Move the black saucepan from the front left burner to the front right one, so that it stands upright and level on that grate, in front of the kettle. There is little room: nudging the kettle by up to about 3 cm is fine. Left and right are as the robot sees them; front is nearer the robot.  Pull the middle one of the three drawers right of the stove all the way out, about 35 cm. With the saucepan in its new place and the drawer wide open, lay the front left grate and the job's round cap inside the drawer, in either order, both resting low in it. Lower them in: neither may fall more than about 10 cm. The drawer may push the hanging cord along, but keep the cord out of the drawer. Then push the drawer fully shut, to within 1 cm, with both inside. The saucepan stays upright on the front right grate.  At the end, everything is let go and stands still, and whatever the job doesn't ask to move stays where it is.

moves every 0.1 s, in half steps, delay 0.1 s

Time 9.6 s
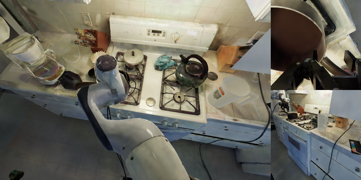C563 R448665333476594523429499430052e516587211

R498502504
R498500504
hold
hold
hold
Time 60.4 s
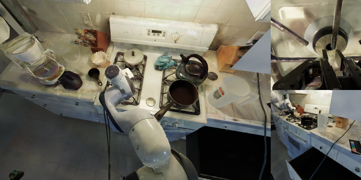C563 R472699354505595530401500517021e513611226

R501498498500500500540
R501498498500500500540
R501486494500500500540
R501476489500500500540
R500464487500500500540
R498454481500500500540
R500454482500500500540
R499454484500500500540
R501454489500500500540
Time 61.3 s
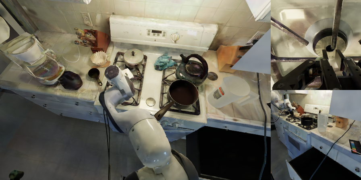C563 R472699353505595530402500517021e514610226

R500454491500500500540
R501454494502500501540
R501454494502500501540
R500456496502500501540
R501460498502500501540
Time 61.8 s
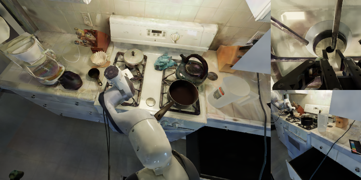C563 R472697352505595530401500517021e514608225

R503472499500500500540
R502488501500500500540
R502502501500500500540
R499510502500500500540
R498512504500500500540
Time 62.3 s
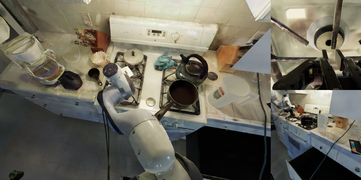C563 R472693351506595530402501517021e514605224

R497506507502500501540
R496502509502500501540
R495500511502500501540
R495500511502500501540
R495500511502500501540
R496500509502500501540
R496502509502500501540
R497502507502500501540
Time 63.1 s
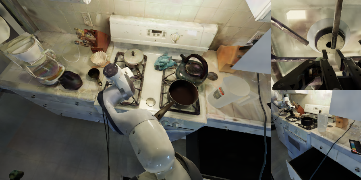C563 R472693351506595530402501518021e514605224

R496502505502500501540
R496502503500500500540
R497500501500500500540
R500500500500500500540
R501498498500500500540
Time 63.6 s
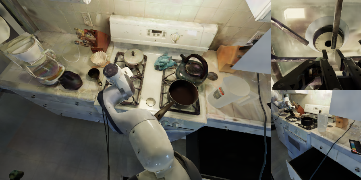C563 R472694352505595530402500517021e514606224

R503498499500500500540
R504498497500500500540
R504498497500500500540
R504498497500500500540
R502498496500500500540
R501498498500500500540
R501498498500500500540
R502500496500500500540
R496494467500500500540
R491488438500500500540
R491488430498500499540
R499464409496500498540
R507442400497500496540
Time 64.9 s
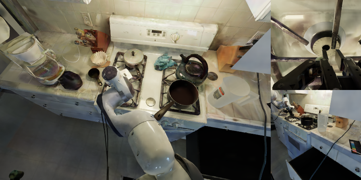C563 R469693347504595531401499517021e515600221

R526400411499500497540
R541368426499498497540
R557348439498498499540
R570342444496498498540
R592360441495496497540
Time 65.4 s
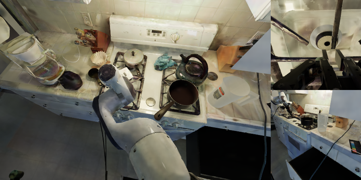C563 R474671338505595532402499518021e518585210

R605380436495494497540
R606418435495494497540
R601448435495494497540
R593470438495494497540
R564484448496492498540
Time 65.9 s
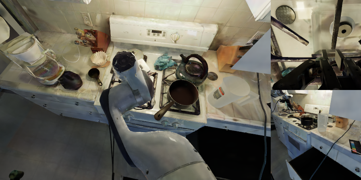C563 R494653331505595531402500519021e525574198

R562488452496492498540
R565488455498492499540
R578486457500494500540
R565486464502494501540
R572484465502494501540
